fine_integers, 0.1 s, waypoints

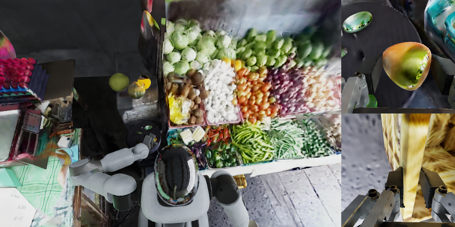R 75 -514 253, 43 -27 -86, 90 10 42, 21. L 441 128 550, 58 -22 -78, -47 -88 -10, 58. Camera -94 26 1868, 50 -3 -86, -6 -100 1
7450,-51413,25266,18125,18898,1499,2079,44072,12768,54996,28049,-7488,10092,5759

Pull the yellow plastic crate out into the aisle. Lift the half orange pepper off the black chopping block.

812,-51900,25355,18374,18981,1072,360,42442,9589,60633,25216,-11727,12242,4748
